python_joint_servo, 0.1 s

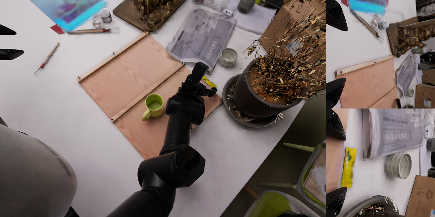R joints -47 -9 58 -39 -56 11 -28, 685 -162 10, 78 -10 -62, -4 -99 11, 92. L joints 33 8 61 -141 0 46 -78, 264 452 253, 75 -29 -60, -37 -93 -2, 92. Camera 223 -243 797, 26 20 -94, 61 -80 0
right.servo_j([-0.820, -0.158, 1.013, -0.673, -0.984, 0.194, -0.491])
right.gripper.move(0.092)
left.servo_j([0.571, 0.145, 1.071, -2.460, -0.007, 0.800, -1.357])
left.gripper.move(0.092)

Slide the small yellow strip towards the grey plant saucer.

right.servo_j([-0.823, -0.147, 1.006, -0.634, -0.985, 0.165, -0.463])
